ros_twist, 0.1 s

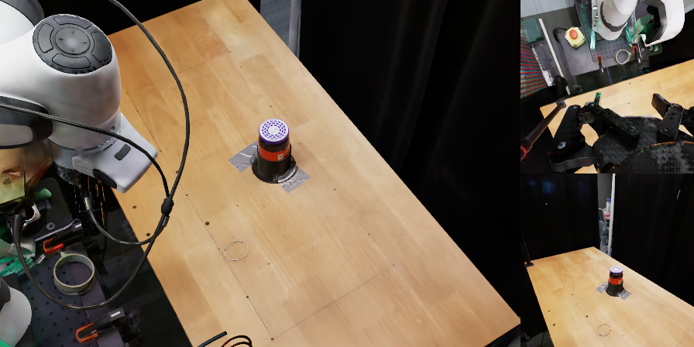R 263 -101 439, -14 18 -97, 22 97 15, 83. Camera 295 -613 1157, 24 51 -83, 90 -43 -1

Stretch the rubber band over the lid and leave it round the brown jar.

twist: {linear: {x: 0.137, y: 0.026, z: -0.193}, angular: {x: -0.12, y: -0.03, z: -0.55}}
gripper: {position: 0.071}
